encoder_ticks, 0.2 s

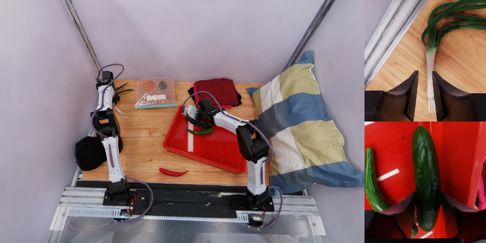R joints 30 120 83 -20 -4 -44, 439 -70 32, 44 33 -84, 89 -32 34, 42. L joints 15 151 141 -55 -15 -21, 549 482 33, 33 36 -87, 64 -76 -7, 24. Camera -166 32 995, 53 1 -85, 3 -100 1
2385,3410,2989,1821,2005,1546,42,2216,3764,3655,1422,1878,1809,24

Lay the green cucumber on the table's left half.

2383,3405,2992,1821,2002,1547,0,2214,3735,3661,1435,1878,1806,25
